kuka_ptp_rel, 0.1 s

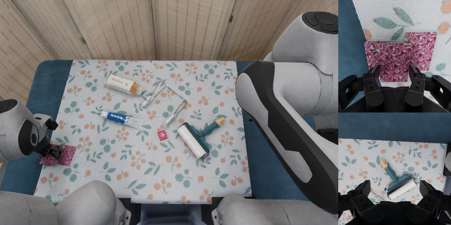R joints 0 -40 0 -154 1 113 44, 329 -250 312, 0 1 -100, -100 0 0, 85. L joints 41 8 4 -157 29 153 -14, 231 510 41, -26 6 -96, -22 -97 0, 52. Camera 66 3 884, 39 0 -92, -1 -100 -1

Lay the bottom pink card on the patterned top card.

L: PTP_REL {A1 0.09, A2 0.29, A3 0.14, A4 0.29, A5 0.06, A6 0.06, A7 0.16}
L: GRIP(42.0)
